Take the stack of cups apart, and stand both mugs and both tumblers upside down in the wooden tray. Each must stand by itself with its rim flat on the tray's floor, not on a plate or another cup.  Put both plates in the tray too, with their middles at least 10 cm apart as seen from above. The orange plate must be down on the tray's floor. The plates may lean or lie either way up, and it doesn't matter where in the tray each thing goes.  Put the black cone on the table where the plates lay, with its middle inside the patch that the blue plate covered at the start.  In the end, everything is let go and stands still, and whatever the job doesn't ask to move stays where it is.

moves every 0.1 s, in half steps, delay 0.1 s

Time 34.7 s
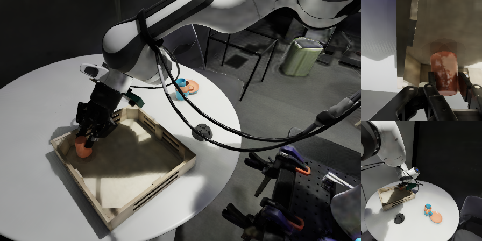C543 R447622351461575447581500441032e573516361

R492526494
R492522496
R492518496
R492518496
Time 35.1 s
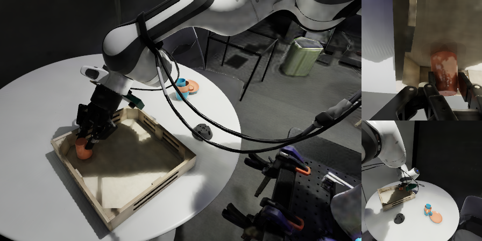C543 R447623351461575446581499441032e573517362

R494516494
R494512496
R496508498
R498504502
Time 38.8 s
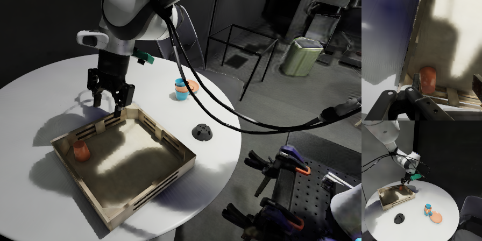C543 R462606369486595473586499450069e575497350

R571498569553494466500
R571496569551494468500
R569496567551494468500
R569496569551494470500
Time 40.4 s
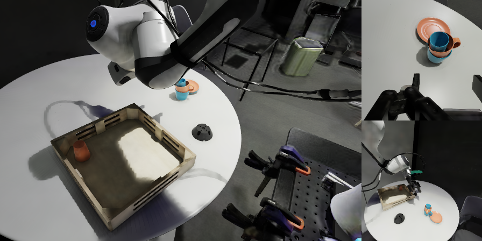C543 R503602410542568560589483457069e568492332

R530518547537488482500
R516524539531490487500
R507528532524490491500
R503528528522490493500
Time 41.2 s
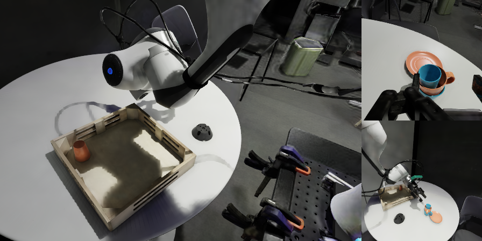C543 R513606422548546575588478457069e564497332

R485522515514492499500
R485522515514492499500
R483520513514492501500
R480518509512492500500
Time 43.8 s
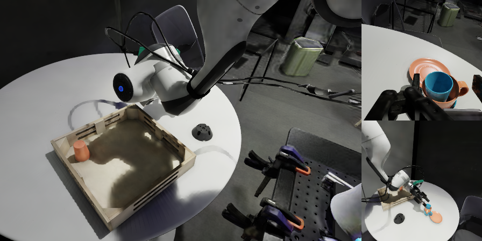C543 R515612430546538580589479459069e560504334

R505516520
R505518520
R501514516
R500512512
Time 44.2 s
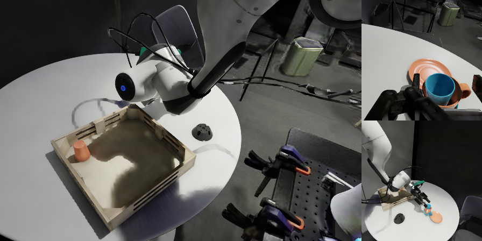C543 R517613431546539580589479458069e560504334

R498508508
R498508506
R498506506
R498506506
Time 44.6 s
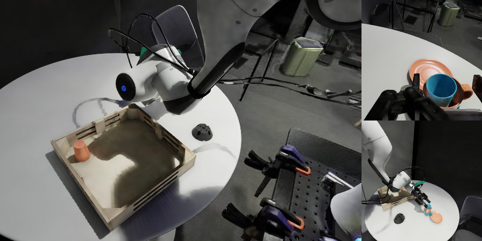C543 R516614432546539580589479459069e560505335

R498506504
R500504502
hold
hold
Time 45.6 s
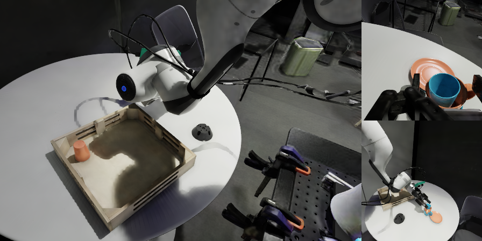C543 R516615433546539580589479459069e560506336

R500498500500500500460
R500498498500500500460
R500498498500500500460
R500498498500500500460
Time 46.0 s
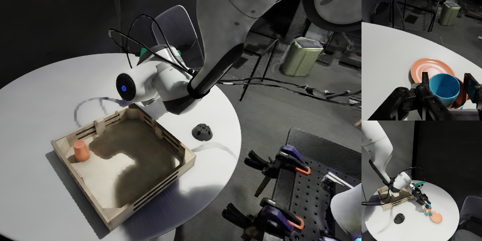C543 R516615433546539580589479459044e560506336

R502498500500500500460
R502498500500500500460
R502498500500500500460
hold
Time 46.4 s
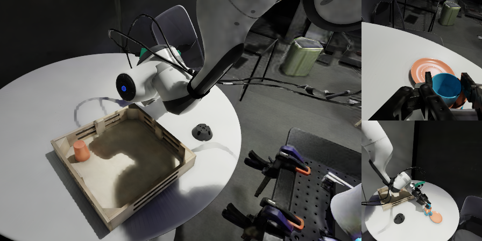C543 R516615433546539580589479459040e560506336

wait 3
R496466502
R490434504
R484406503
R482388501498502500490
R479414469486502505490
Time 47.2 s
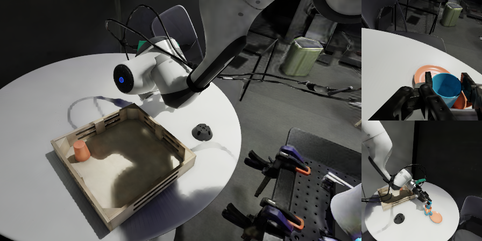C543 R513607434545539580590480460040e562502335

R477448435474504509490
R483480421470504511490
R484500407465504513490
R482510403461504514490
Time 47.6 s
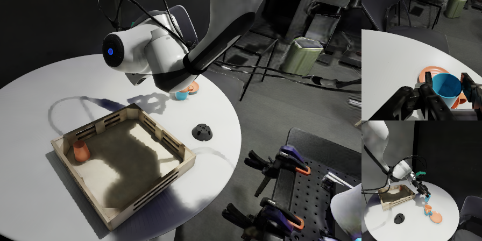C543 R507598429542548577591480463040e566495333

R484514411461504514490
R482514409459502516490
R480516407459502518490
R484516413461502516490
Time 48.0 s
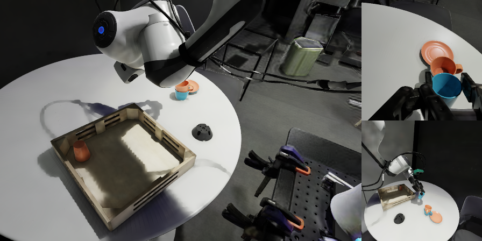C543 R503598417539564567592480466040e569491332

R482518409461502518490
R478524405459502518490
R482524415461502516490
R480528413461502516490
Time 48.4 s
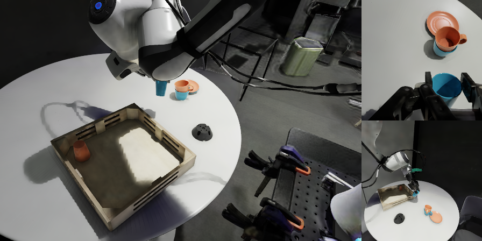C543 R498600405532578554594482470040e573487333

R478532409459500518490
R481532417463502516490
R482534413461502516490
R480538411459502516490
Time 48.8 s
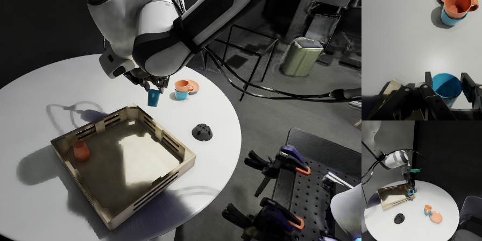C543 R493604394525588540595485473040e575486334

R481536417461502514490
R479538417461502516490
R476544413459502516490
R477544421463502516490
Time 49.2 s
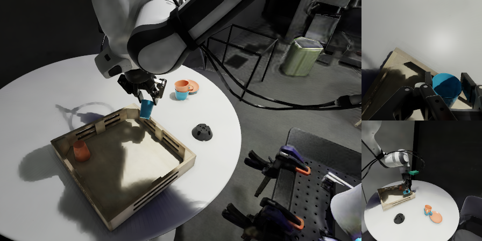C543 R489608383518596523596488476040e576486336

R475550419461502516490
R472556415457502516490
R475554423461502514490
R475564429457502516490
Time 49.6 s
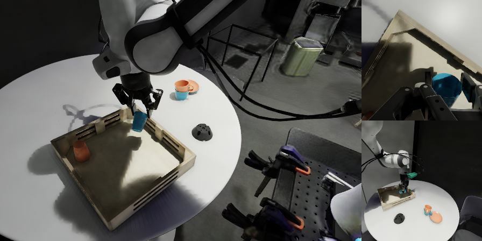C543 R485612373510599506597491478040e577487339

R475572433453502520490
R480586447447502522490
R487596465445502524490
R493590480459502518490
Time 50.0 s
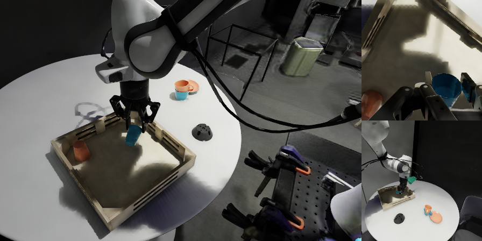C543 R482620365501599485598496481040e577491345

R493578486474504511490
R487552483484504505490
R481530477490502504490
R481514477492502504490
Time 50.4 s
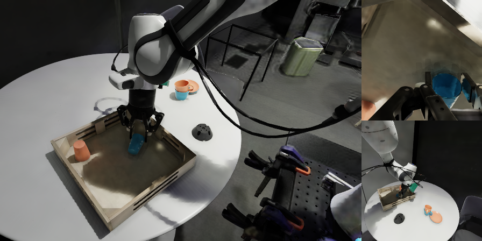C543 R483630365496596473598499481040e578497353

R485510483494502502490
R491512486494504502518
R493514488494504500518
R494514490494502500518
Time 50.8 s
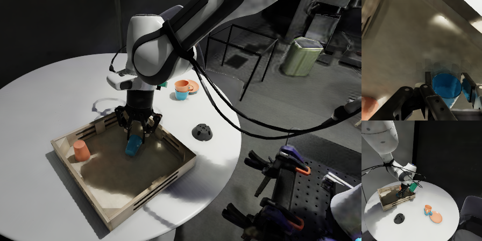C543 R482629364495596472598500481043e577498354

R494514494496502500512
R496510496
R498506500
hold
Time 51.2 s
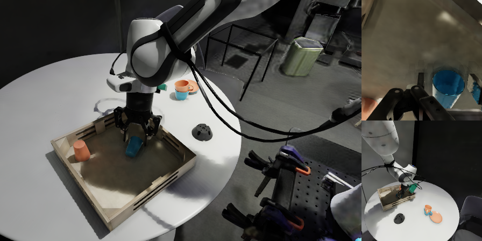C543 R481631362494595469598499480058e577500354

hold
R502498502
hold
hold
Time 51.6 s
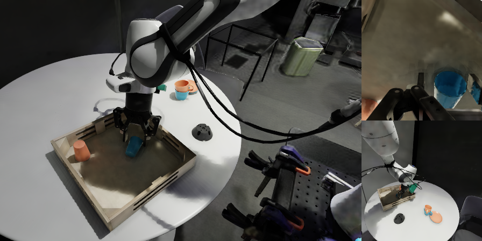C543 R481632363494595469598499480058e576500354

R502498500
R502492502516498497500
R502488502532498493500
R504484500546498490500
R508480494555498488500
R514478489559498488500
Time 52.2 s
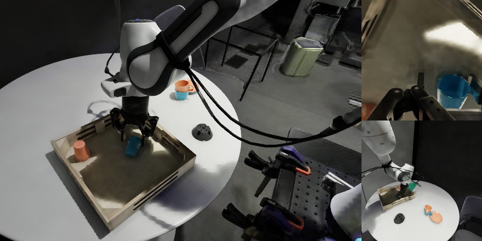C543 R479632363497598482598500481058e573498348

R521480487558498490500
R523484487558500490500
R523488487556500490500
R523490487556500490500
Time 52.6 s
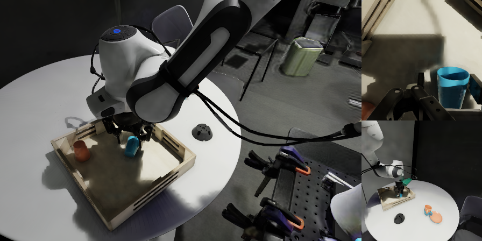C543 R478630360502599511599500483058e568494334

R521492487556500492500
R520492489556502492500
R522492491556502490500
R522492493557502488500
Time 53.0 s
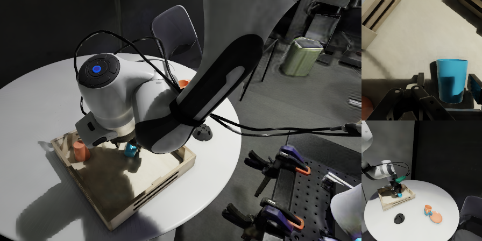C543 R478630357505593537599501485058e563493320

R518496495557502488500
R514500503542502492500
R506504506542502494500
R502504510544502494500
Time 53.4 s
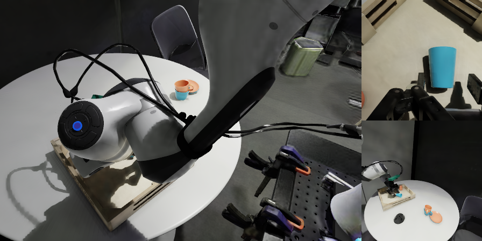C543 R480628352509582557599499486058e561494308

R501504514540502496500
R498504506542502496500
R496502504546500494500
R496502506542500496500
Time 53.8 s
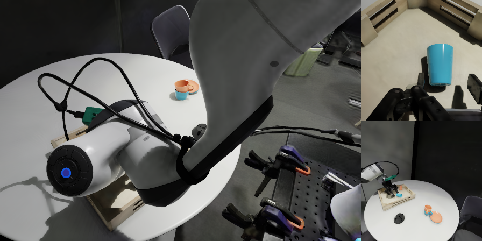C543 R480628351511570570599498486058e558498302

R496504510530500497500
R495504516520500501500
R497500522514502503500
R499498524512502502500
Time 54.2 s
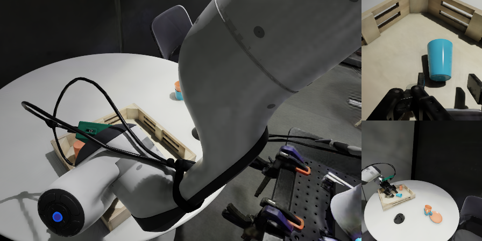C543 R479629349512562578599498487058e556503296

R501498520510502502500
R501502514508502500500
R502506508
R502506502
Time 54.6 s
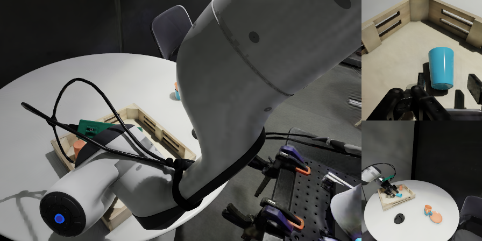C543 R479628352512558580599499486058e556504296

R500504498
hold
hold
hold
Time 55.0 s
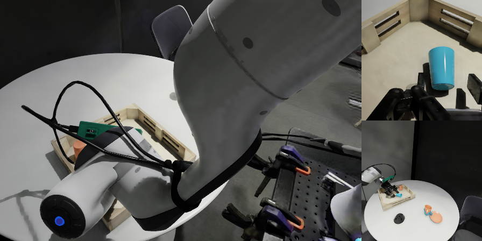C543 R479629352512558581599499486058e555505297

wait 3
R502498506
R501498512
R499500516498502500500
R499500514
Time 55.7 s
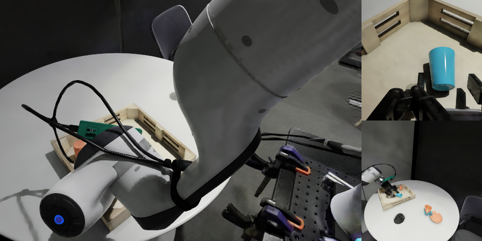C543 R479629353512558581599499485058e555505297

R498500508
hold
hold
R498502498
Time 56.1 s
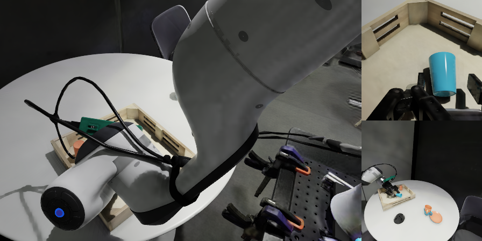C543 R479629354513558581599499484058e555505298

hold
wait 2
R498502498498500500460
R498502498498500500460
R500502498498500500460
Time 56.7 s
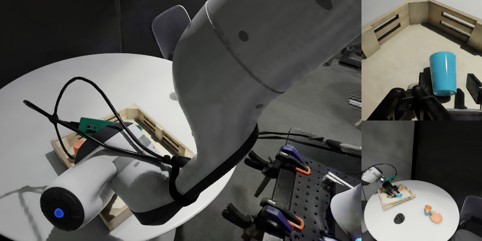C543 R479629354513558581599499485051e555505298

R500502498498500500460
R500504498498500500463
R500504498498500500468
R500504498498500500468
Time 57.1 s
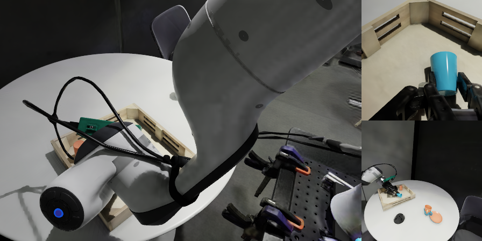C543 R479628354513558581599499485032e555505298

R500504498500500500468
R500504500
R502504500
R502504500
R502504500
R500474492490500502490
R501444484478500503490
R499438470464500504490
R507436464454500506490
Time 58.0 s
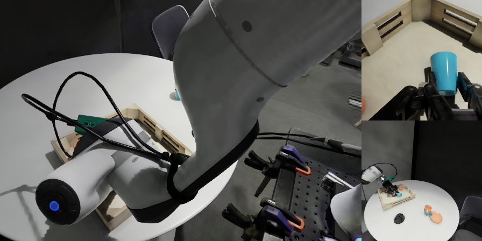C543 R477627353512563577599499485032e556502299

R516446461448498506490
R522456459446498506490
R526464457446498504490
R526470455446496504490
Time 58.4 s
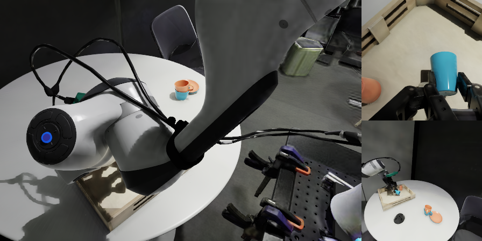C543 R475621348509581558599499486032e562493306

R524472451446496504490
R524474451448496504490
R522476449448496504490
R522478449448494504490
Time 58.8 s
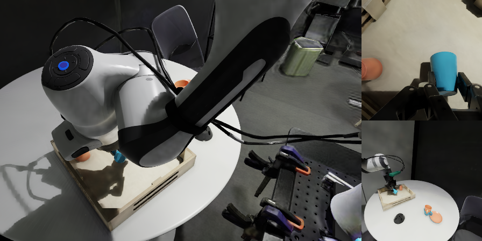C543 R475619342506594532599498486032e567488315

R522480447448494504490
R522482447448494504490
R520486445448494504490
R520488445448494506490
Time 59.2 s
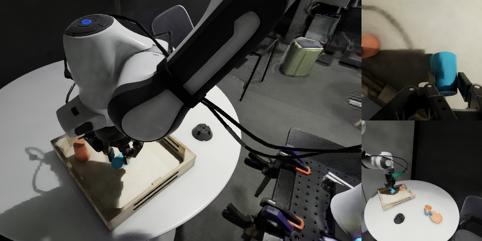C543 R475618335503600504599498487032e571485322

R518492443448494506490
R516496441448494506490
R515502439448492504490
R513506436446492504490
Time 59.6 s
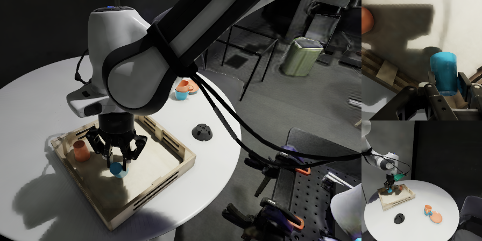C543 R475616329497597477599500488032e574486331

R515508435444490502490
R513508434442490502490
R508512446446490502490
R504516458454490502490
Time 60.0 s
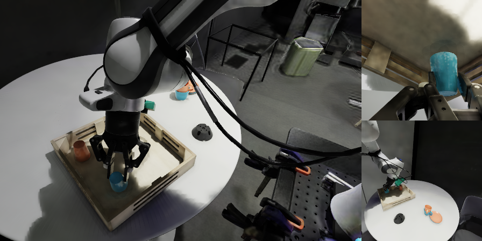C543 R477619323494588453599501489032e574490340

R501518464460490500490
R501514466466490501490
R499504468476492499490
R501500472482492499490
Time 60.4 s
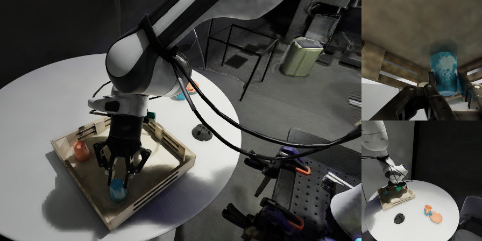C543 R477623321493579439599501489032e574497348

R503496474488490498490
R507498476490490498490
R509500478490490498490
R511500478492490498490
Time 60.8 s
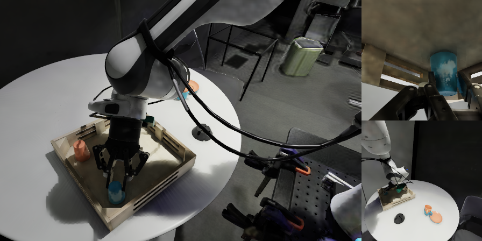C543 R476625320492577437599501489032e573500350

R511500478492492498490
R511500478492492496490
R511500478492492496490
R511500478494492496490
R513498479494492496490
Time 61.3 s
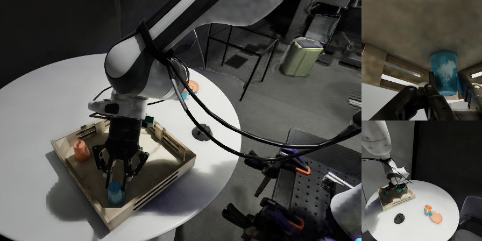C543 R475625320492576436599501489032e573500350

R513500481494492498490
R510498488496492498490
R506498496
R504498502
